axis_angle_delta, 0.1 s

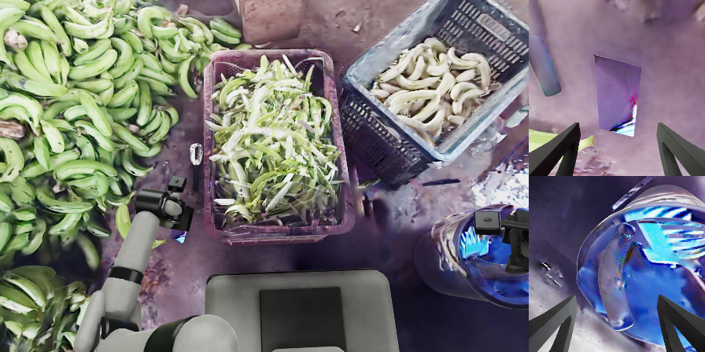R 219 -418 357, -31 -5 -95, 90 -35 -27, 65. L 353 341 80, 3 1 -100, -18 -98 -1, 62. Camera 177 114 1032, 31 -3 -95, -2 -100 3

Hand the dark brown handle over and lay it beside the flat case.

right position: -0.3 0.0 -0.2; rotation: -0.71 0.60 -0.37 0.2; gripper: 5.6
left position: 0.0 0.0 0.0; gripper: 6.2
